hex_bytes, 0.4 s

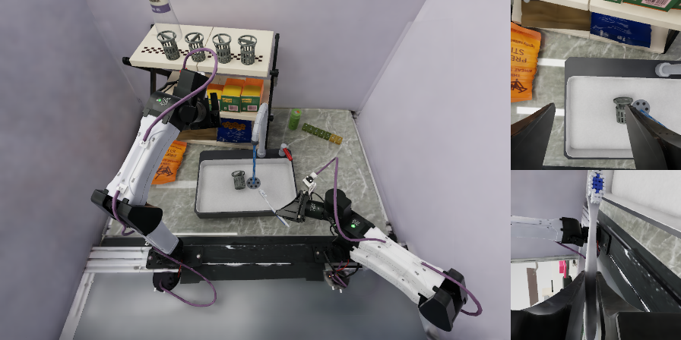R 98 704 250, -91 25 34, 31 94 13, 12. L -161 538 496, -2 71 71, 100 -5 8, 76. Camera 864, 2 86 51, 100 -2 0

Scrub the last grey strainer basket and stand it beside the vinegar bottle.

800800800800800800FFF451A09B3B8993E677F1DA
